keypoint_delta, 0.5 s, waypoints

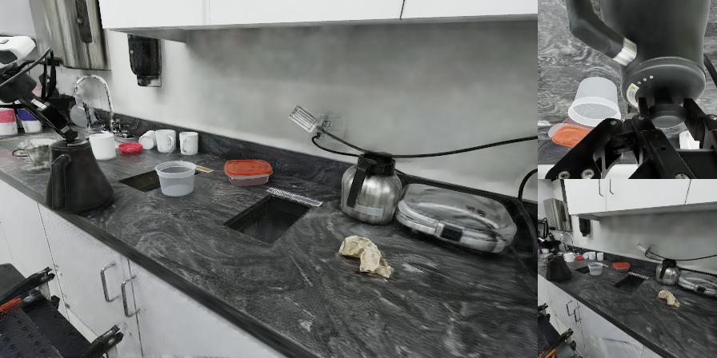R -477 160 642, 34 82 46, -81 0 59, 37. Camera 348, 2 36 93, 100 -7 0

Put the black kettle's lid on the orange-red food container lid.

R517466506466502523526502478
